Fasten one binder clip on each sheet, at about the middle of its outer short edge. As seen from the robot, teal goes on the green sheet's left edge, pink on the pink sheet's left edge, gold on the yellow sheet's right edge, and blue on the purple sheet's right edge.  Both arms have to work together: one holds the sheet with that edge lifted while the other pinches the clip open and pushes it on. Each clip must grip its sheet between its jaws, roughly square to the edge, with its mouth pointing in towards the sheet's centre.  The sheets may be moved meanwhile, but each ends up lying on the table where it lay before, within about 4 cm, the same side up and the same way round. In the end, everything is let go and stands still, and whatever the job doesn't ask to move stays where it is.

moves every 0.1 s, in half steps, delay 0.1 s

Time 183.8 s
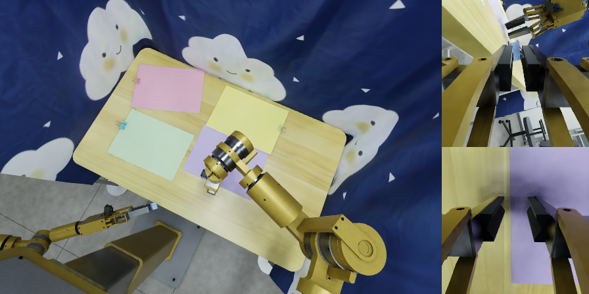C576 R496722270499600500539501592027e552622232 L434716245596500529510406467011e282685215

R499514497
R500508500
hold
R501502498500500500479
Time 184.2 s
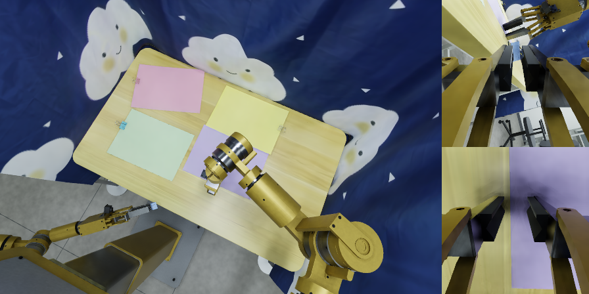C576 R496724270499600500539501592027e552623232 L434716245596500529510406467011e282685215

R498502499500500500479
R500498500500500500488
hold
hold
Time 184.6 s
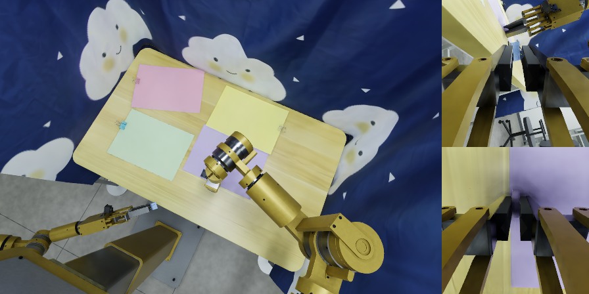C576 R496723270499600500538501592009e552622232 L434716245596500529510406467010e282685215

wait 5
R501484503
R502470505
R505440515497500501500
R508416520495500502500
